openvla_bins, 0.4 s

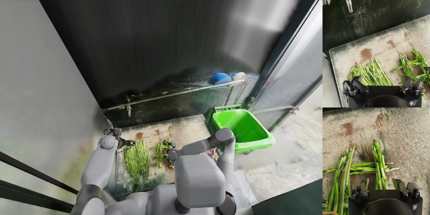R 90 394 1200, -2 21 98, 100 0 3, 58. L -233 255 977, 18 19 96, 97 12 -20, 88. Camera 1210, -4 -68 -73

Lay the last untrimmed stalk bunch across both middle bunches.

127 99 82 128 128 128 170 128 128 128 128 128 128 255
